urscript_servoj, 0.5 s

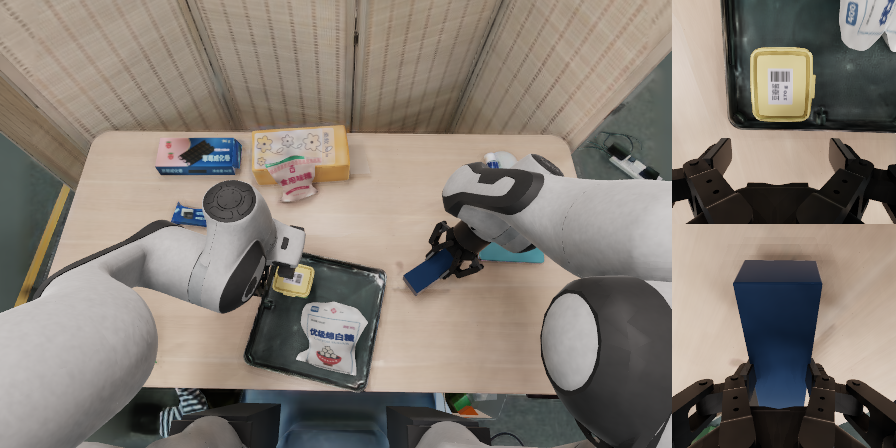R joints -15 15 7 -138 24 130 -17, 401 -249 61, -29 39 -88, -83 -56 2, 42. L joints -9 -11 -10 -158 -1 148 38, 369 133 137, 2 2 -100, -98 19 -1, 85. Camera 144 -23 913, 39 2 -92, 2 -100 -1
servoj([-0.2702, 0.2652, 0.1149, -2.4166, 0.4232, 2.2634, -0.2959]) # right
rq_move(129) # right
servoj([-0.1496, -0.1883, -0.1782, -2.7647, -0.0168, 2.5883, 0.6667]) # left
rq_move(1) # left

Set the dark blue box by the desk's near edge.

servoj([-0.3185, -0.1070, 0.0676, -2.9122, 0.3736, 2.3682, -0.5317]) # right
rq_move(159) # right
servoj([-0.1314, -0.3755, -0.0917, -2.8051, -0.0545, 2.4296, 0.8217]) # left
